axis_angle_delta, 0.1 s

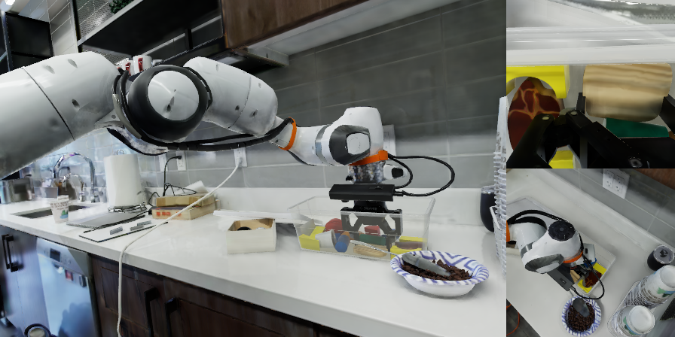R 740 -310 8, 4 0 -100, 2 100 0, 73. Camera 0 -520 279, 80 60 -6, 59 -80 -10

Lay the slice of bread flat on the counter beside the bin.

position: -0.4 -0.1 5.2; rotation: -0.86 -0.30 -0.40 0.4; gripper: 3.3
